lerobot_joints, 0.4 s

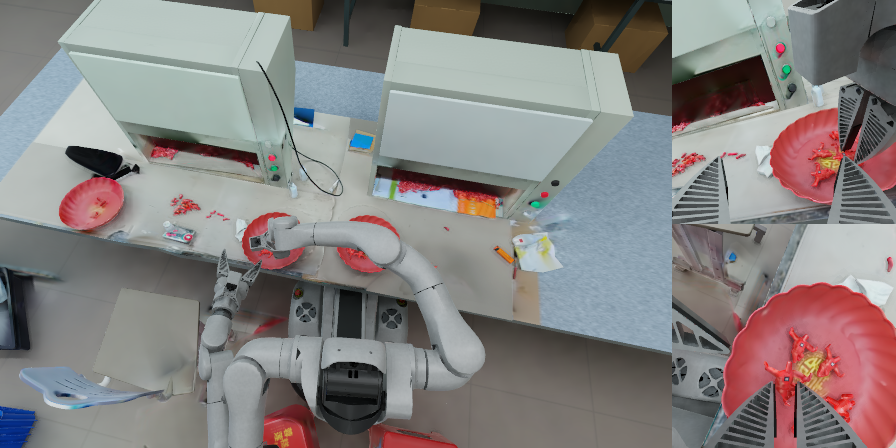R joints 14 24 -104 -66 62 -61 27, 425 292 73, 20 22 -96, 94 24 25, 20. L joints 147 -2 -40 -158 -8 24 -26, 361 391 147, 92 3 -38, -10 -95 -30, 119. Camera -118 33 1321, 48 3 -88, 8 -100 0
{"right_j1.pos": 14.3, "right_j2.pos": 23.8, "right_j3.pos": -104.4, "right_j4.pos": -65.8, "right_j5.pos": 62.4, "right_j6.pos": -60.9, "right_j7.pos": 27.3, "right_grip.pos": 17, "left_j1.pos": 147.1, "left_j2.pos": -1.6, "left_j3.pos": -39.8, "left_j4.pos": -158.4, "left_j5.pos": -8.4, "left_j6.pos": 24.5, "left_j7.pos": -25.5, "left_grip.pos": 99}

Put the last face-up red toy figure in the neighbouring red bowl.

{"right_j1.pos": 8.7, "right_j2.pos": 25.4, "right_j3.pos": -102.5, "right_j4.pos": -62.4, "right_j5.pos": 53.5, "right_j6.pos": -62.1, "right_j7.pos": 30.7, "right_grip.pos": 14, "left_j1.pos": 147.1, "left_j2.pos": -1.6, "left_j3.pos": -39.8, "left_j4.pos": -158.4, "left_j5.pos": -8.4, "left_j6.pos": 24.5, "left_j7.pos": -25.5, "left_grip.pos": 99}
